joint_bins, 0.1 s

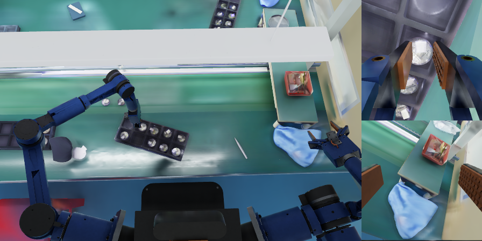R joints 85 -89 -152 76 116 -35, 324 -506 358, 80 3 -60, 30 -89 35, 75. L joints 3 59 -68 80 -75 40, 478 210 60, 0 0 -100, 100 1 0, 23. Camera -14 21 1295, 38 -1 -93, -2 -100 0

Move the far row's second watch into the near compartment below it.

128 128 128 128 128 128 255 128 128 128 128 128 128 84
